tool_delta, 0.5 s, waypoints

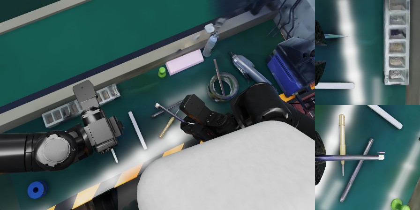R 93 784 127, -36 90 25, 57 0 82, 9. L -149 753 97, -7 98 16, 91 0 42, 23. Camera 846, 0 97 23, 100 0 0

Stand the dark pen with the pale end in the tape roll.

R445618386490451543491 L500500500500500500501
